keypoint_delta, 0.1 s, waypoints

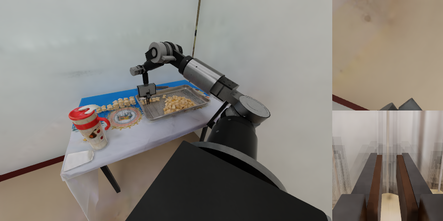R -156 524 841, 0 100 0, -91 0 -42, 8. L -589 252 -302, 3 100 0, 82 -2 -57, 74. Base. Head -55 36. Camera 556, 0 59 81, 100 0 0

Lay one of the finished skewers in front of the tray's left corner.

R500501500497500497505500501 L500500500 B500500500 E502500
